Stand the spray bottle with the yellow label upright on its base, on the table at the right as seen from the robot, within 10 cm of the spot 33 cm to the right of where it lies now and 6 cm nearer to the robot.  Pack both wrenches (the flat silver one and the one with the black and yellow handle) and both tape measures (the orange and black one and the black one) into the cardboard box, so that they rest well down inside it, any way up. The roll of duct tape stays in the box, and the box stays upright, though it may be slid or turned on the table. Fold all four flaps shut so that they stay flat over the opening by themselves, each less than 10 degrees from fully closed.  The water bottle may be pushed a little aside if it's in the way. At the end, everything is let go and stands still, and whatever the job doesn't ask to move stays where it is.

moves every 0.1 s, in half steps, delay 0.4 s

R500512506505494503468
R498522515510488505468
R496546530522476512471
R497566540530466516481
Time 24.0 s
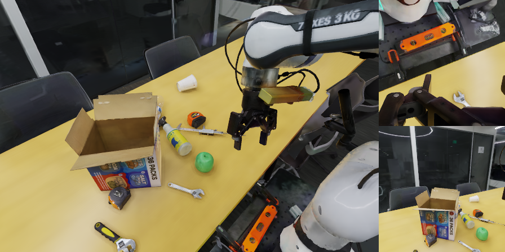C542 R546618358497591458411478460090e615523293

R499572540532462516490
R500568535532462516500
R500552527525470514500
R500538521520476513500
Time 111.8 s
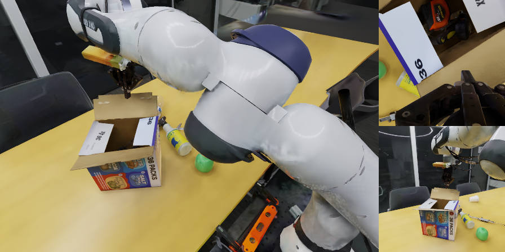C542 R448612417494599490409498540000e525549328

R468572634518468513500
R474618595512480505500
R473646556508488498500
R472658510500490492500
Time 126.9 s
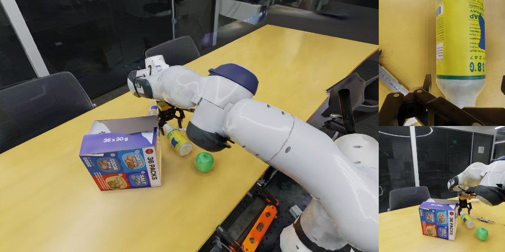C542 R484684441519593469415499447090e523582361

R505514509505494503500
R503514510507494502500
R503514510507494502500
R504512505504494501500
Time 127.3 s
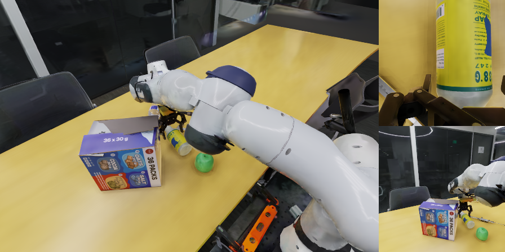C542 R485688439519593468415499448090e522582359

R502508501
R502504501
hold
R503498503
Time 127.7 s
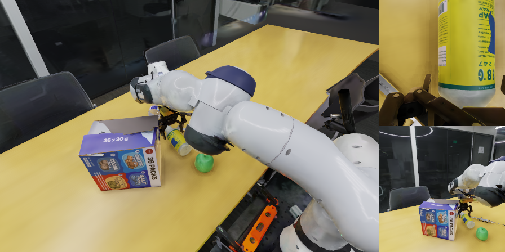C542 R485689440518594470416499446090e521582359

R501498504
hold
hold
hold
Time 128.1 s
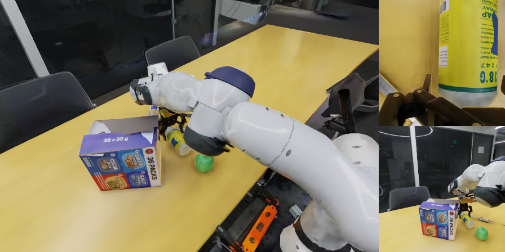C542 R485690440519594471416500445090e521582358

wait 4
R500500500500500500460
R500500500500500500460
R500500500500500500460
R500500500500500500460
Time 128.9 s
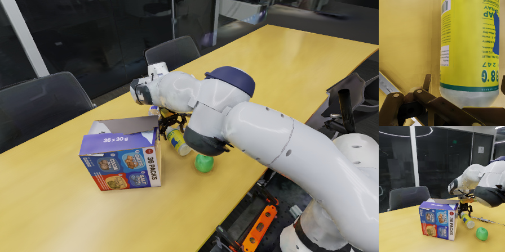C542 R486690440519594471416500445090e521582358

R499500498500500500460
R499502498500500500460
R499502498500500500460
R499502498500500500460
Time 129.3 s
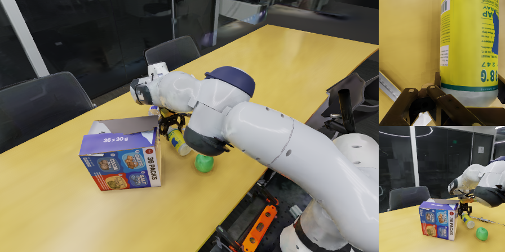C542 R486689440519594471416500445067e521582358

hold
hold
hold
hold
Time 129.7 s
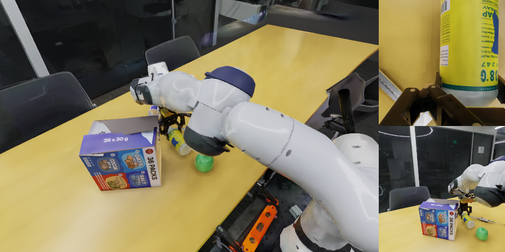C542 R486689440519594472416500445066e521582358

R499482498
R501462498
R506414500504502499490
R515368500506506500490
R540340507520520498490
R566330512535532498490
R591364519551544496490
R604406520559552495490
R616448518563556494490
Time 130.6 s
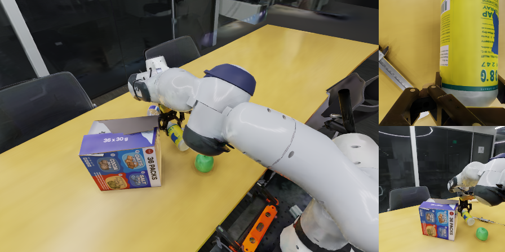C542 R486681443519595476416503445066e520578355

R621470521564556492490
R625476528566556491490
R623474537568558491490
R627474549570558490490
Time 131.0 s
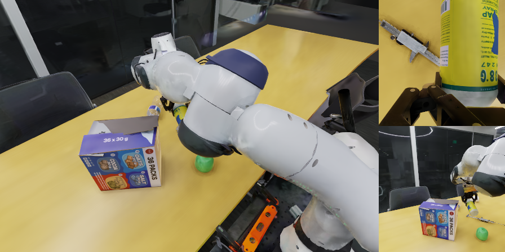C542 R495659451518598499408517466066e519565341

R627474557571556488490
R631474564573556485490
R633474570574556483490
R638474572575556480490
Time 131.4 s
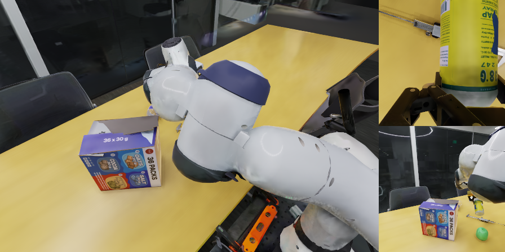C542 R512655457525593525404526500066e515565326

R641476576575556478490
R646478578574556476490
R650480585574556474490e501658554
R651494589571554473490e516650577
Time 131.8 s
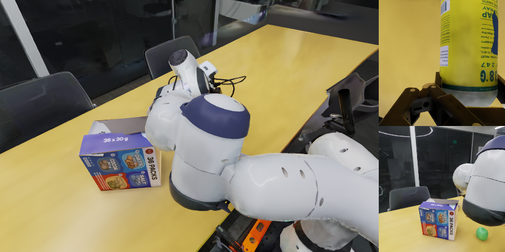C542 R531652466541579545410525536066e511578320

R648510592567552474490
R609548574549538482490
R573582556533526486490e524554583
R533592534517514493490e517520560
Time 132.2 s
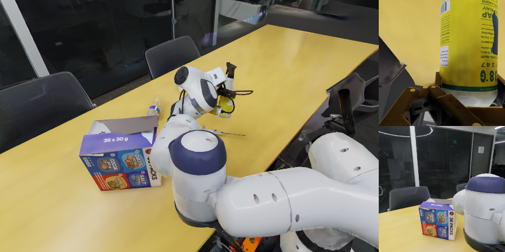C542 R553649475563556554429515569066e509600323

R506586519508506498490
R493560512
R492540509e499470525
R500528508e497460526
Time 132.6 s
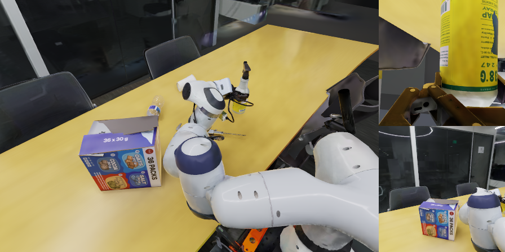C542 R570655484579535551445502584066e512615333

R504528507
R504526505496502507490
R501520504496502509490
R499516502496502509490
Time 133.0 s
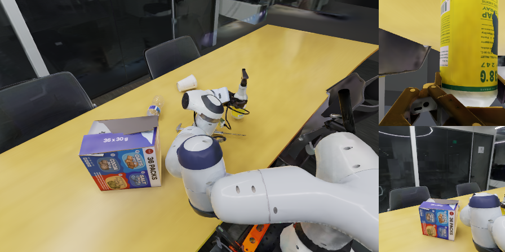C542 R570663485580532551446500584066e513617336

R499516502494502508490
R499516502494502508490
R499514502496502507490
R496508501496502507490
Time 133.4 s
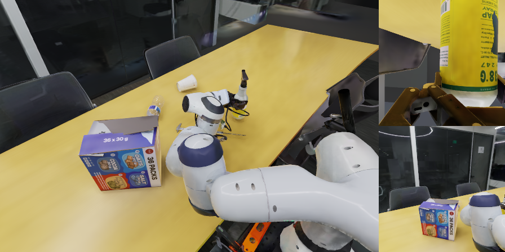C542 R570664486580530552446500584066e513616337

R496504499e496472509
R495502497
R497502497
hold
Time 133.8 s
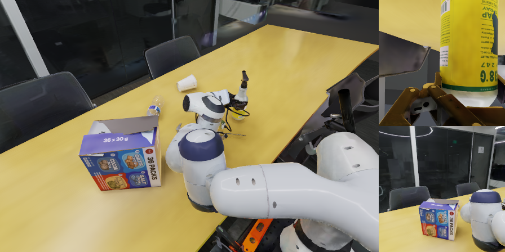C542 R571666486580532551446500584066e513614339

R504502499
R506500498
R506498500
R504496501
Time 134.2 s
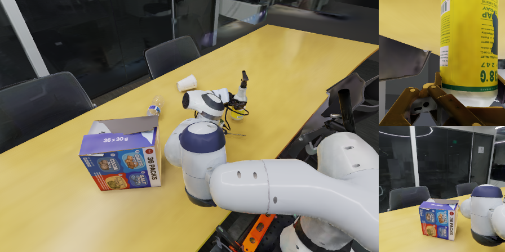C542 R570666486579535550447500585066e513610340

R504496501
R502496501
R502496501
R502496501503498497524
